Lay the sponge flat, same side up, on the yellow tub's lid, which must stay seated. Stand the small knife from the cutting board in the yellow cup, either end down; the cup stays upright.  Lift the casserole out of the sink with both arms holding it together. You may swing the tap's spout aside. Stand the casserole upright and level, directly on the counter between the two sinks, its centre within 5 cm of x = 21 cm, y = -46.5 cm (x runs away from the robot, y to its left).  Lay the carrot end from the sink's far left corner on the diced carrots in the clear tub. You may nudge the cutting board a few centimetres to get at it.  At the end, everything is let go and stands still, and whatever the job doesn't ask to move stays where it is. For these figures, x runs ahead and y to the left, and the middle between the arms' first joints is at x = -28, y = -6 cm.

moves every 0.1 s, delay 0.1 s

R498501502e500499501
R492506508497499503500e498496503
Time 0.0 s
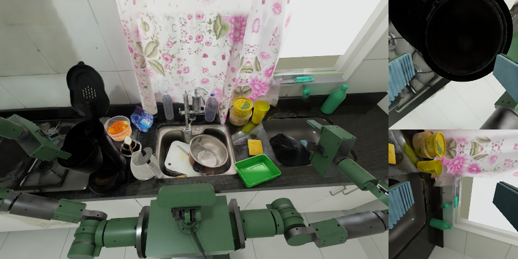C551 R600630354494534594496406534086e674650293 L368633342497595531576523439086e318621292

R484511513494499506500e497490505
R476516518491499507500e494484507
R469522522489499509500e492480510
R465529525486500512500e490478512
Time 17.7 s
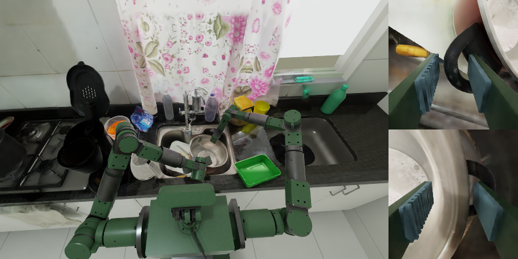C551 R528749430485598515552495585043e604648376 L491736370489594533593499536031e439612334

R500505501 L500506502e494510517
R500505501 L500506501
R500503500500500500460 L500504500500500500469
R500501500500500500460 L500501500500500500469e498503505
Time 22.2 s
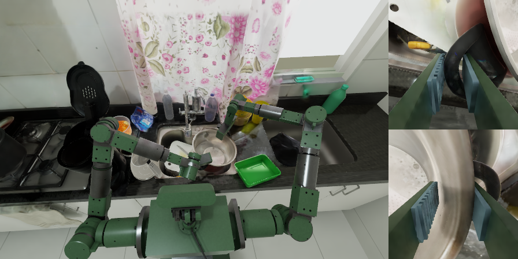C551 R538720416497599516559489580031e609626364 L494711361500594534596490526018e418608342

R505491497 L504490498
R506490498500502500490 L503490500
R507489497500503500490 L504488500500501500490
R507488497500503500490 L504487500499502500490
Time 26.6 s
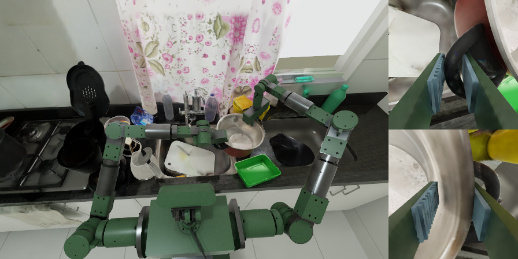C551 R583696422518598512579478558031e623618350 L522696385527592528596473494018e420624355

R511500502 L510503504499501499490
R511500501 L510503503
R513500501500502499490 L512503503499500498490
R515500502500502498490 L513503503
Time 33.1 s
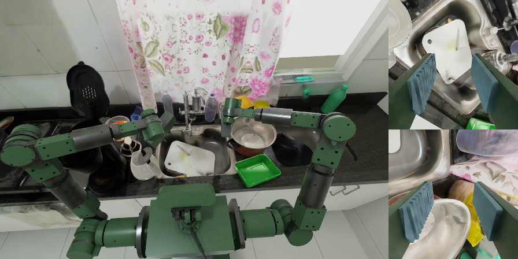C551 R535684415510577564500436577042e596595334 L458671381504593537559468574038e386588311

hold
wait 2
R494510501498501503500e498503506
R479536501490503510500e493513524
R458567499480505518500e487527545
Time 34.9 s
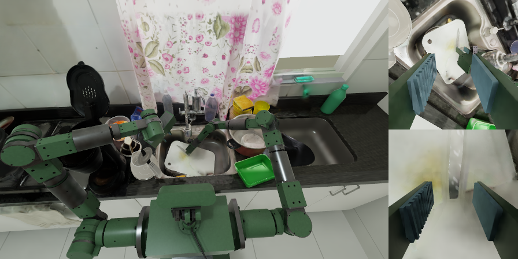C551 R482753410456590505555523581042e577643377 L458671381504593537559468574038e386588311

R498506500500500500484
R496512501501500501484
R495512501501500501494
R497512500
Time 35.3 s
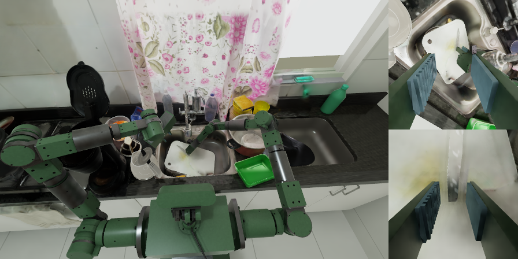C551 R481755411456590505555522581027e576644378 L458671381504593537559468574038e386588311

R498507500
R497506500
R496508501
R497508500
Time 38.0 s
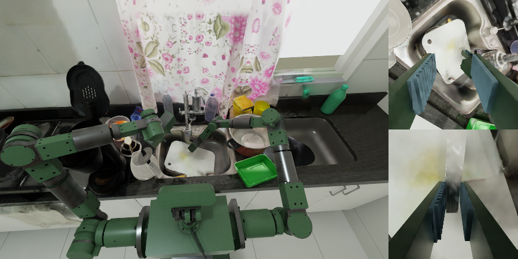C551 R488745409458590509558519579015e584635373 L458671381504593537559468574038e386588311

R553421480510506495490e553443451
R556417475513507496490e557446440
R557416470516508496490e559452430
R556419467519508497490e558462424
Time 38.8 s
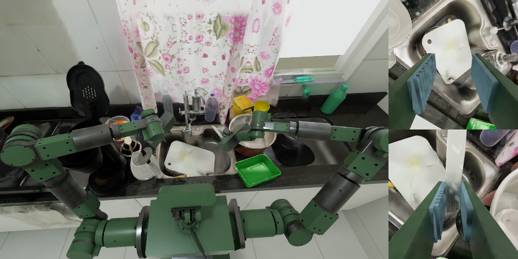C551 R533684387472578556575482563015e629603324 L458671381504593537559468574038e386588311

R523466483516504502490e525505459
R513480490510502502490e515504476
R505493497503501501490e505502492
hold
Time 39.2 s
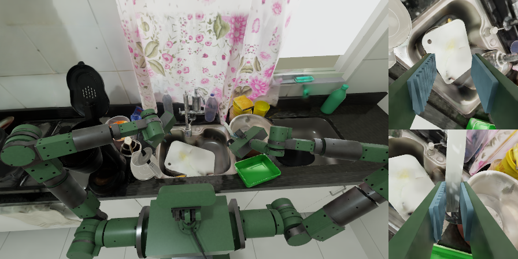C551 R542672381473564572579472555015e639604309 L458671381504593537559468574038e386588311

hold
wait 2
R500500501499501502490e500500501
R499500503496505507490e502502503
R498498508491510514490e505506507
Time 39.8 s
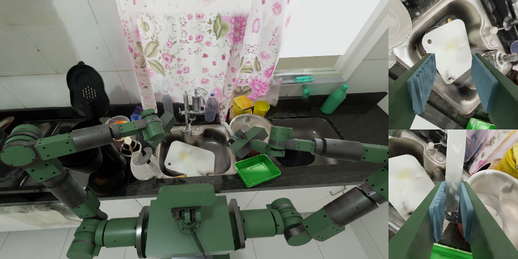C551 R542672381473565571580475554015e640605309 L458671381504593537559468574038e386588311

R498496513487514522490e509510509
R499494517483519528490e513514510
R501493522479523533490e515518513
R503490528476526537490e516521514
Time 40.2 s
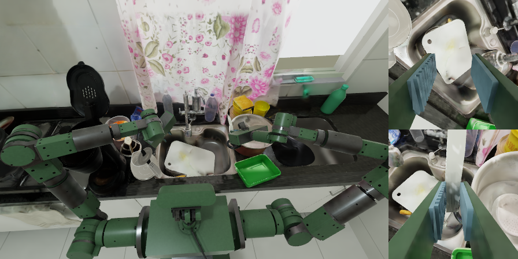C551 R541669387466570563593515534015e644609313 L458671381504593537559468574038e386588311

R508487534474529540490e517523513
R514486541473532542490e518525512
R522485547472533543490e518526511
R531485551471534544490e518527509
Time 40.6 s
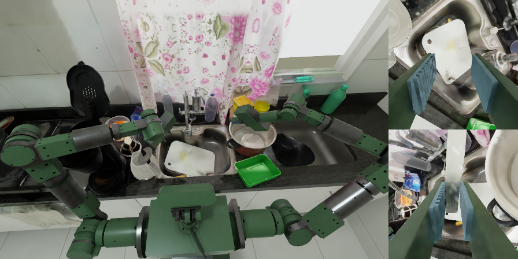C551 R544663402449569552569569476015e650619319 L458671381504593537559468574038e386588311

R541486555471535544490e518528508
R550489557472534543490e517528506
R558493556474533541490e516527504
R563498552476531538490e514524501
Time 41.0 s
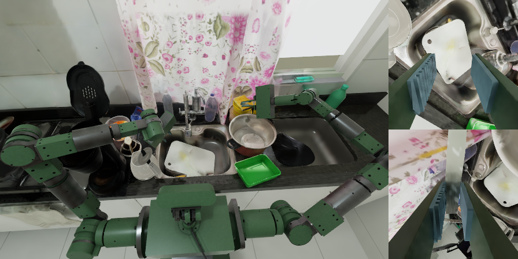C551 R561657426436555553495566425015e657630322 L458671381504593537559468574038e386588311

R568501548478530536490e513523500
R568504541482527533490e511521499
R563506534485523528490e509517498
R554508526488518522490e507514499
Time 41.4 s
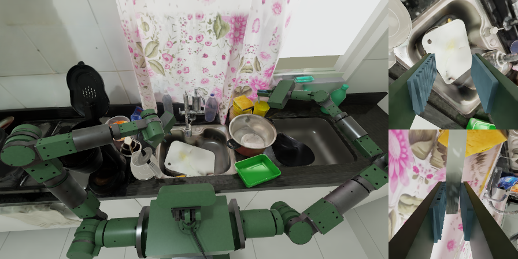C551 R588657446436542565439523424015e662639323 L458671381504593537559468574038e386588311

R541506517492513516490e505510498
R525504510495508510490e503506498
R510502504498503504490e501502499
R503500501
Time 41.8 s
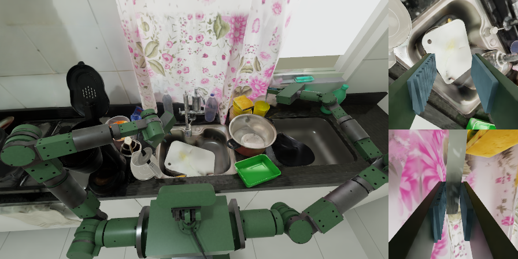C551 R601659453439537570425501434015e664643322 L458671381504593537559468574038e386588311

hold
hold
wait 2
R498511502498500498490e499501503
R494536507493500494490e496505514
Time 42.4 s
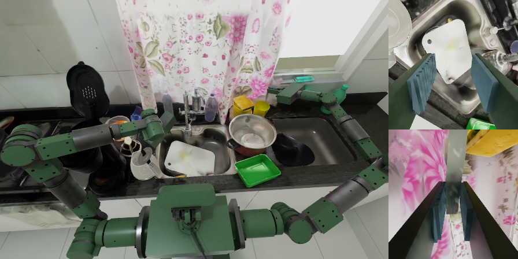C551 R602660454439538570424500435015e664643323 L458671381504593537559468574038e386588311

R491563511488500491490e493511525
R491578511486500489490e492515531
R494574508487500489490e492516529
R496550504491500493490e494512520
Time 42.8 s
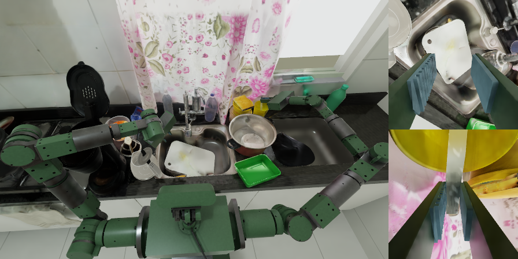C551 R599686458447557563424501435014e661647332 L458671381504593537559468574038e386588311

R499521502496500497490e497505508
R500505500
hold
hold
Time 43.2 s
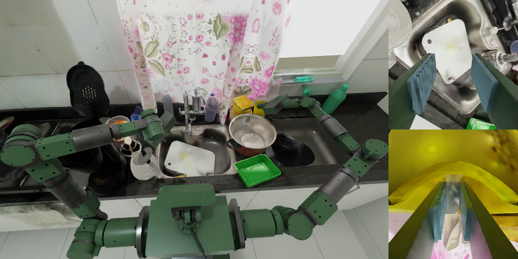C551 R599696458449563559424500435014e660650336 L458671381504593537559468574038e386588311

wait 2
R500506500497500498490
R500511500494500496490
R500509500495500496490
R500505500497500498490
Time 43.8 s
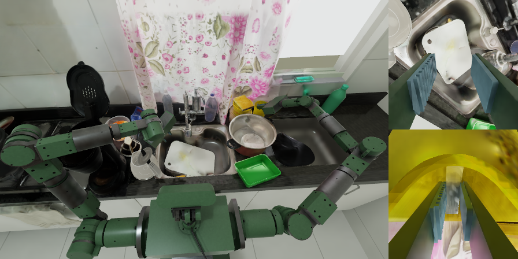C551 R598698458452567556424500435014e658649338 L458671381504593537559468574038e386588311

R500503500499500499514
R499501500500500500508
hold
hold
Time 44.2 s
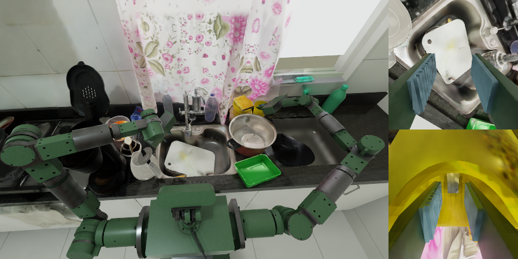C551 R599699458453569555424500435023e657648339 L458671381504593537559468574038e386588311

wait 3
R501498500
R501496499
R501492498
R502487498
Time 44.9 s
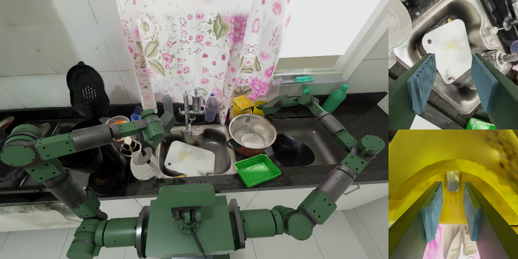C551 R599698458453569555424500435022e657647339 L458671381504593537559468574038e386588311

R502487499
R502487498
R501487498
R502486498
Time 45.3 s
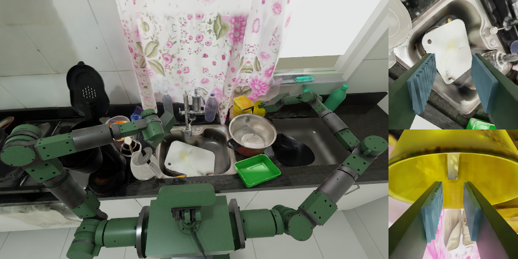C551 R600693457453569555424500435022e657646338 L458671381504593537559468574038e386588311

R502487498
R501487498
R501486498
R502486498
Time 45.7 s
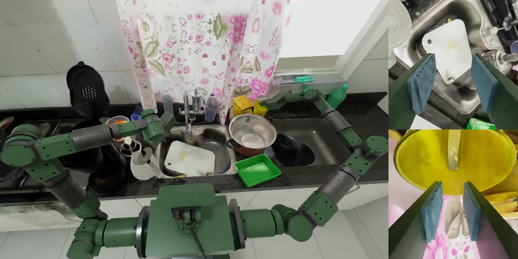C551 R600687456453569555424500435022e657644337 L458671381504593537559468574038e386588311

R502489498
R501495499
hold
hold
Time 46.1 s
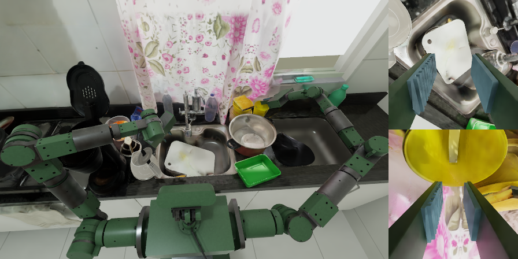C551 R601684456453569555424500435022e656642336 L458671381504593537559468574038e386588311

hold
L500508510500498500500e506502507
L500532537500492500500e519509526
L497566565500486500500e536520547
L490596579500485502500e549533562
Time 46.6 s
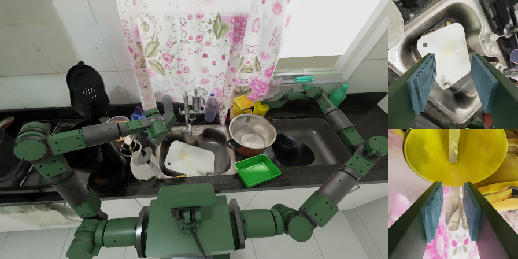C551 R601684456453569555424500435022e656642336 L458680391502593537552467579038e392591319

L484615577501486504500e555546566
L481622564501490506500e556556562
L482612544501495506500e550557550
L485593526501498505500e540550536
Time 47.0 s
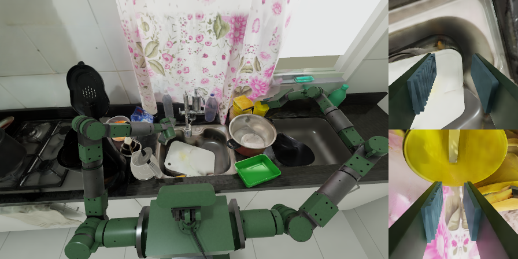C551 R601684456453569555424500435022e656642336 L449727421489592538538468587038e411608344

L490558512500500503500e524533520
L497523503e509513508
L500505500
hold
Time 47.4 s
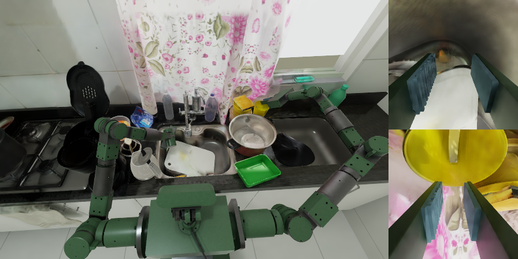C551 R601684456453569555424500435022e656642336 L446748426486591538539470587038e422621353

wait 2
L500505501501499503500
L501511502501498506500
L502513501501499506500
L500513499501499505500
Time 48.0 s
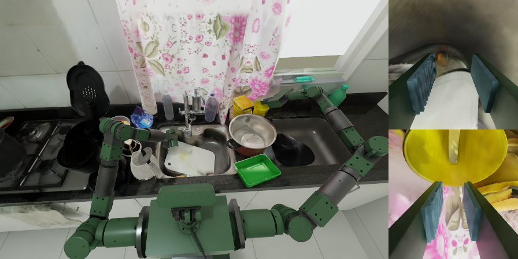C551 R601684456453569555424500435022e656642336 L447750427481590539539470587038e426624353

L498513499501498506500e511513504
L504509498500500502500e500509506
L510505497499501497500
L510503497499501496500
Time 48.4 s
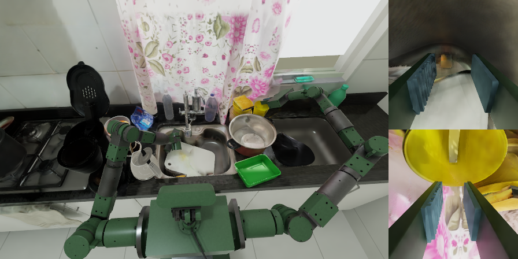C551 R601684456453569555424500435022e656642336 L447754427476589539540472587038e430628355

L509502498499501496500
L509502498500501497500
L509502497500501497500
L508502498499501497500e493501504
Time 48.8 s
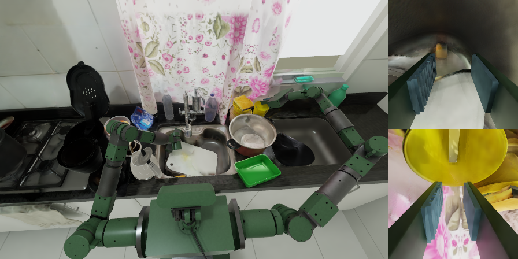C551 R601684456453569555424500435022e656642336 L452754427481590540539470587038e428628355

L507502498e492502505
L506502498499501498500
L506501498
L505501499500500498500
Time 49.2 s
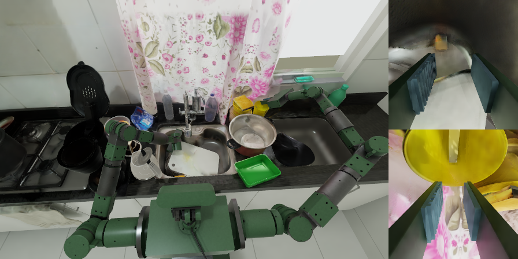C551 R601684456453569555424500435022e656642336 L454755425484591539540470586038e427628356

L505501499
L504501499500501498500
L504501499
L504501499499500499500
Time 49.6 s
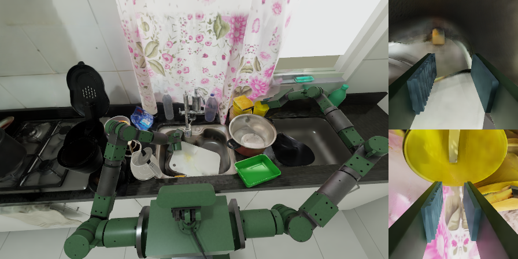C551 R601684456453569555424500435022e656642336 L456756426487591540540468586038e426628356

L503501499
L502501499500500498500
L503501499
L502500499
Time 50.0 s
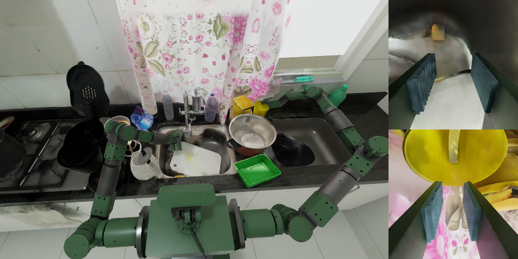C551 R601684456453569555424500435022e656642336 L458756425489591539539468586038e426629357

L499497500
L497493501
L498495500
hold
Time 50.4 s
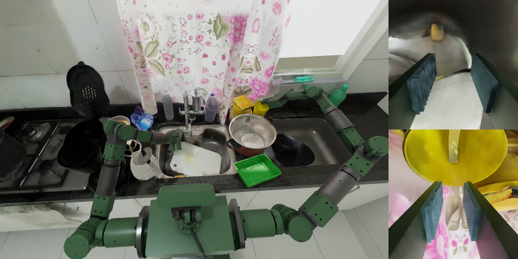C551 R601684456453569555424500435022e656642336 L458755425489591539539468586038e425628356

hold
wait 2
L497503501499500500500e499503503
L491512505496500502500e500510506
L485522507493500503500e504518510
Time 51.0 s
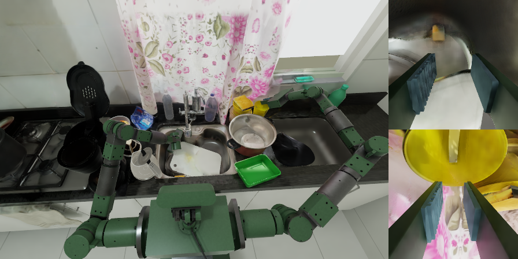C551 R601684456453569555424500435022e656642336 L457756425489592538540469587038e425629357

L482529507492500502500e505522511
L484530506492501502500e505523511
L488524505494501501500e505520509
L493517502496501500500e503513505
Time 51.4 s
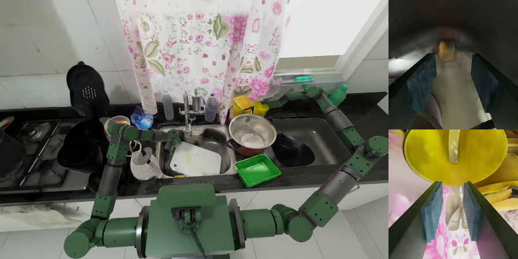C551 R601684456453569555424500435022e656642336 L449766428487595527541480589038e426636361

L497507500e502506502
hold
hold
hold
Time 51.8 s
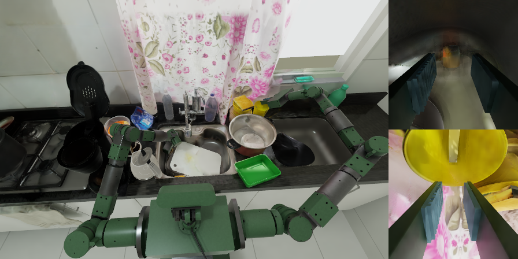C551 R601684456453569555424500435022e656642336 L447769429487596525542483589038e426639363

hold
L501506501499500501500
L501511502498501503500
L501513500498501503500
L501512500498501502500
L500507500e491510508
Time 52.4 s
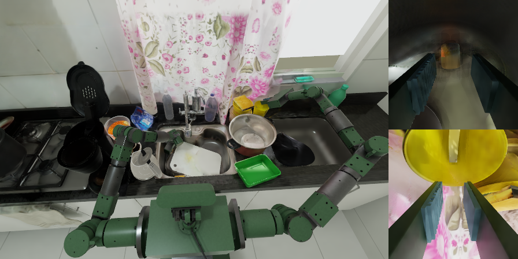C551 R601684456453569555424500435022e656642336 L448773429484596523543486589038e427644364

L499507500499500501500e489510508
L498508501
L499509500498500501500
L500505500
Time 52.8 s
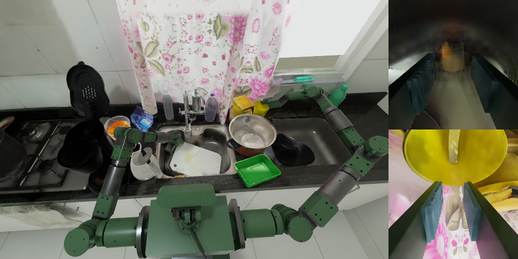C551 R601684456453569555424500435022e656642336 L448776429483596521544488589038e425648366

L500505499
L499506499499500501500
L499504500e493507505
L500501500500500501462e492504504
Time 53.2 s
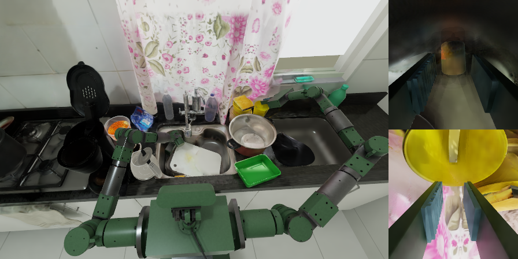C551 R601684456453569555424500435022e656642336 L448778429482596520545490589038e425650367

L500500500500500500462
L500500500500500500478
L499500500500500500478
L500500500500500500478
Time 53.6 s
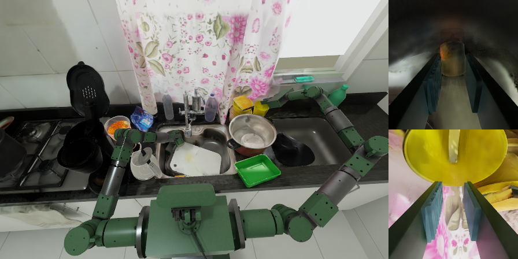C551 R601684456453569555424500435022e656642336 L448778429482596520545490589022e423651368

L501498500
L500495500501500499490
L501491499502500498490
L501486500502500498490
L501486501502500498490
L501492501e492494500
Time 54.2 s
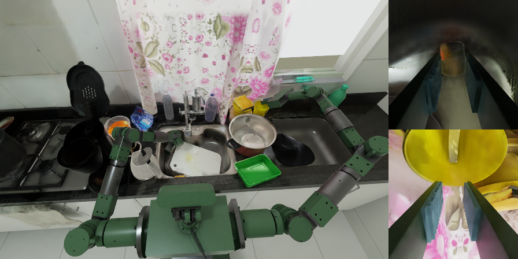C551 R601684456453569555424500435022e656642336 L449775429484596522544487589022e422647367

L500497500e493499502
hold
hold
hold
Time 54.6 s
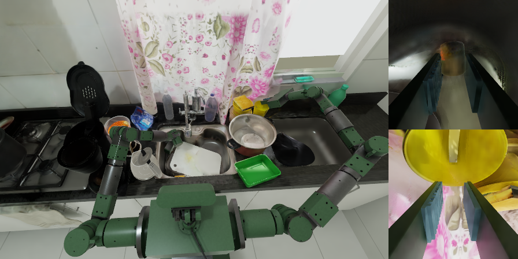C551 R601684456453569555424500435022e656642336 L449773430485596523544486589022e420645367

hold
L501494501e500495498
L502477502503501499490e500481492
L504455503506502498490e500462482
L505435502508503498490e500447472
L504423498510503499490e500439462
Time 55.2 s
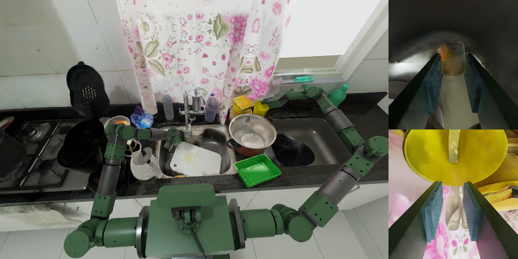C551 R601684456453569555424500435022e656642336 L449760429486595528546481587022e421634361

L503417492511503499490e500436452
L500417487512503499490e500438444
L497422482512503499490e500444439
L496431479511503500490e500453439
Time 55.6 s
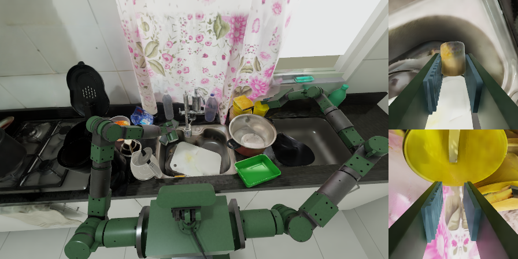C551 R601684456453569555424500435022e656642336 L450727425488589543550467580022e421610342

L495444479509502500490e500464445
L495459482507501500490e500475456
L496475489504500500490e500486473
L499491497e500495490
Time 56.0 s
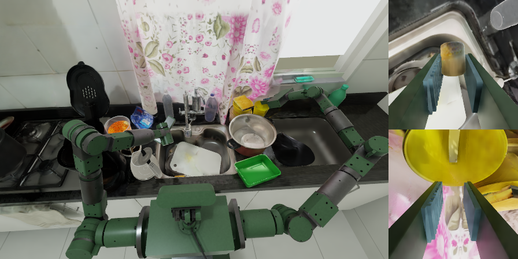C551 R601684456453569555424500435022e656642336 L449707417489584554551459575022e422596322

hold
hold
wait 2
L481494507500497502490e495499501
L432480522500488508490e481497506
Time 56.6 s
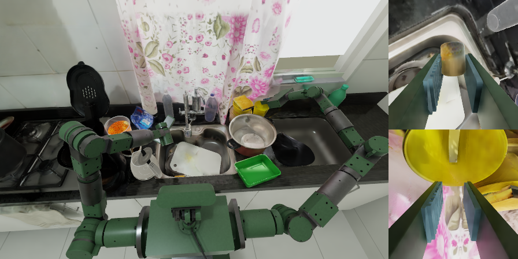C551 R601684456453569555424500435022e656642336 L447705417488583554551458575022e421594320

L379469529497479514490e466496512
L353468517492475515490e458497515
L364476498490476512490e459499514
L410487490492483507490e472500509
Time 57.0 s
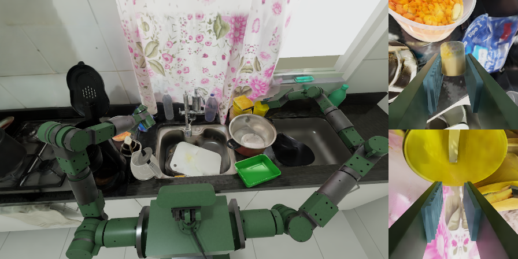C551 R601684456453569555424500435022e656642336 L397693422458582539533473591022e409593323

L465496495496493503490e489501505
L494500499
hold
hold
